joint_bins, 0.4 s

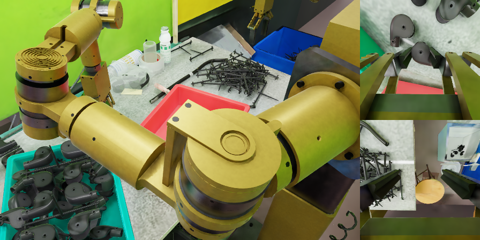R joints -35 37 74 -96 67 135 34, 424 -459 83, -2 1 -100, 2 -100 -1, 91. L joints -10 67 16 -65 -103 84 -85, 529 281 26, 0 -1 -100, 50 -87 0, 39. Camera -78 635 670, 48 -56 -67, -76 -65 1

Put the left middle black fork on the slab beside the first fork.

128 128 128 128 128 128 128 255 129 128 128 129 129 127 128 0
